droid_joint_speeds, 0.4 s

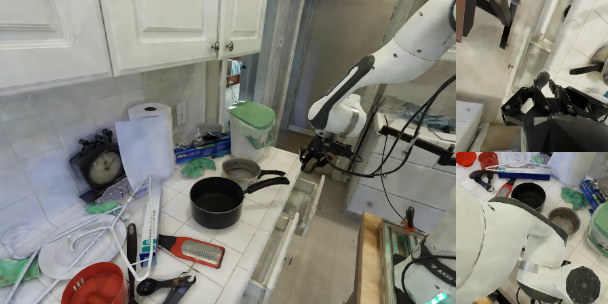R joints -36 11 -4 -143 28 159 4, 380 -309 65, 17 5 -98, 91 39 17, 33. Camera 315 551 585, 40 -76 -51, -86 -50 7

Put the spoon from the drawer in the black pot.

[0.15, -0.35, 0.10, -0.05, -0.53, -0.21, 0.73, 1.00]
